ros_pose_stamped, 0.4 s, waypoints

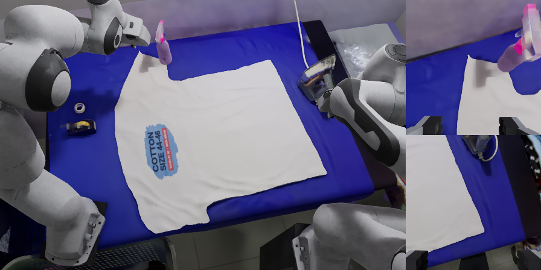R 330 -402 312, -1 0 -100, 2 -100 0, 78. L 589 333 220, 24 -2 -97, -4 -100 1, 50. Camera -179 -12 1154, 43 3 -90, 11 -99 2
right_pose: {position: {x: 0.3295, y: -0.4022, z: 0.3122}, orientation: {x: -1.000, y: -0.011, z: 0.006, w: 0.000}}
right_gripper: {position: 0.0780}
left_pose: {position: {x: 0.5887, y: 0.3328, z: 0.2200}, orientation: {x: 0.993, y: -0.020, z: 0.119, w: 0.005}}
left_gripper: {position: 0.0502}

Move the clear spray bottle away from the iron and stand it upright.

left_pose: {position: {x: 0.6326, y: 0.2861, z: 0.2204}, orientation: {x: 0.990, y: -0.022, z: 0.142, w: 0.004}}
left_gripper: {position: 0.0536}
